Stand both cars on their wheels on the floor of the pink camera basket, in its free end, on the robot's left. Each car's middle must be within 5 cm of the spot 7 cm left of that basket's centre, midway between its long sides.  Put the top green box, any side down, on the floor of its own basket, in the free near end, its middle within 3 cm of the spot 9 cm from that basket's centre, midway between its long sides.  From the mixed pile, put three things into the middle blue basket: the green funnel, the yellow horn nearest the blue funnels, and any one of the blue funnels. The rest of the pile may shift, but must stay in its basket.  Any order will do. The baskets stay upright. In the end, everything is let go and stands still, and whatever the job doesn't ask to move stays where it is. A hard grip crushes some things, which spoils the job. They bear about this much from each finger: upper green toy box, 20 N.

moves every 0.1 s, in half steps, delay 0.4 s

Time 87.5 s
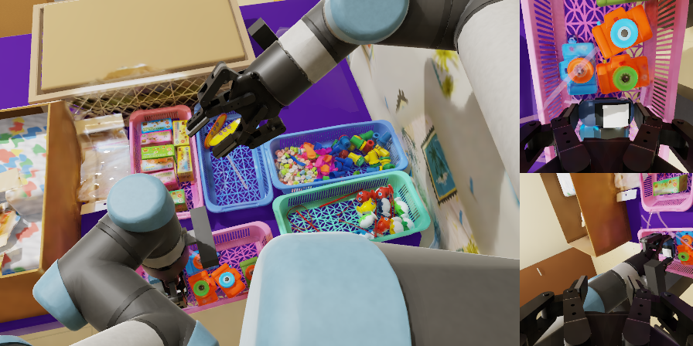C557 R481625344425553461561579489046 L463694317500600500528500404062

L500510500
L500510500
L500510500
L500508502
L502506502
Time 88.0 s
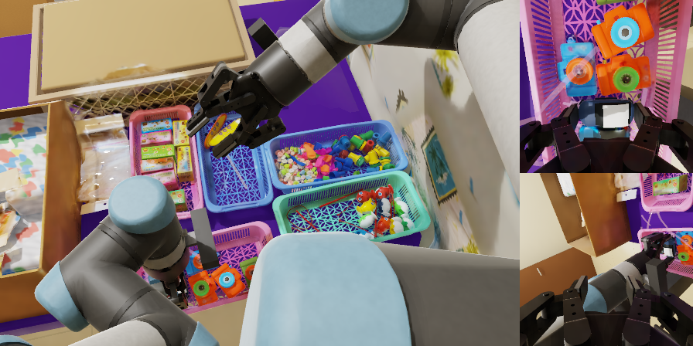C557 R481625344425553461561579489046 L463695317500600500528500404062

L502504502
hold
hold
hold
L500502500500498500514
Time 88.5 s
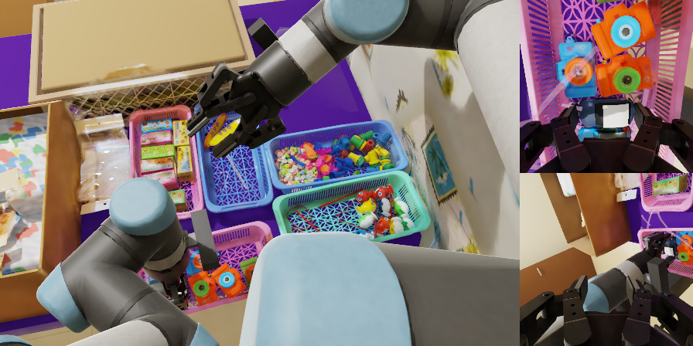C557 R481625344425553461561579489046 L463696317500600500528500404062

L500502500500498500506
L500502500500498500506
L500502500500498500506
hold
hold
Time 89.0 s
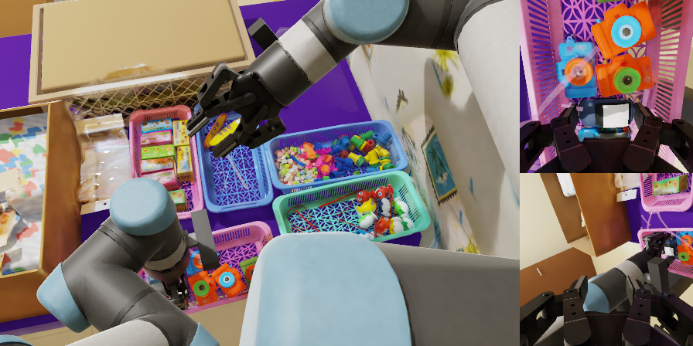C557 R481625344425553461561579489046 L463696317500600500528500404062

hold
hold
hold
hold
hold
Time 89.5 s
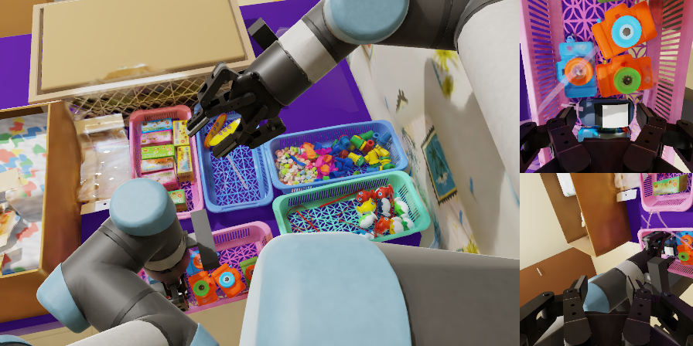C557 R481625344425553461561579489046 L463697317500600500529500404068

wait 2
L500458500
L500418500
L500380500
L502354502
L502380502
L502414502
L500448500
L502470502
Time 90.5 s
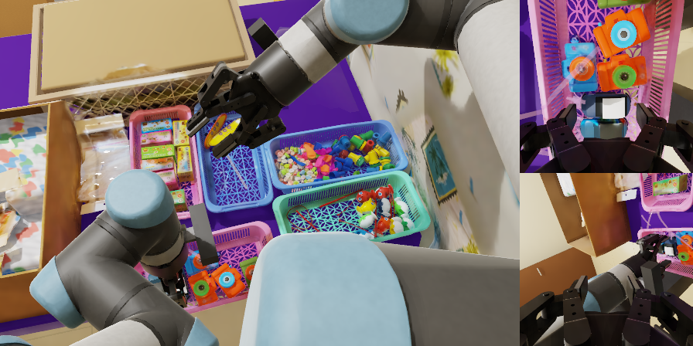C557 R481625344425553461561579489046 L463689317500600499529500404068

L502484502
L502490502
L502492502
L502496502
hold
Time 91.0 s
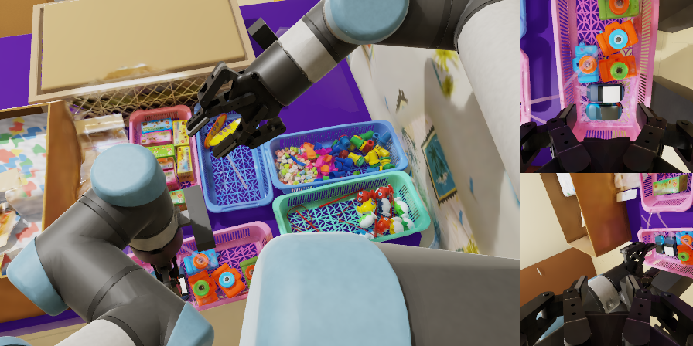C557 R481625344425553461561579489046 L463678317500600499529500404068

hold
hold
hold
R502506502502498498500
R512522505505496494500
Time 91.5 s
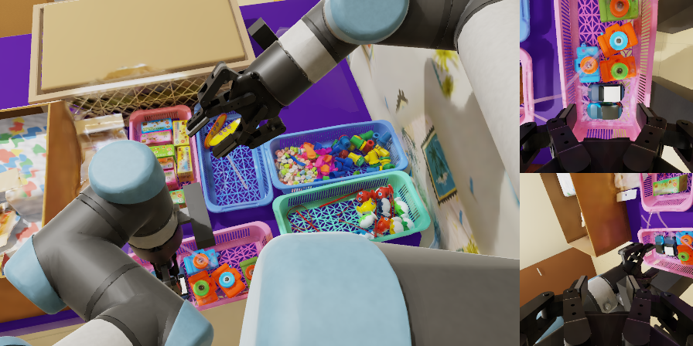C557 R481625344425553461561579489046 L463676317500600500529500404068

R525546511509494487500
R542576519514490479500
R562606527517486470500
R583632537522484460500
R602652547527484453500
R619664557532484445500
R632670566534486441500
R643668574537488436500
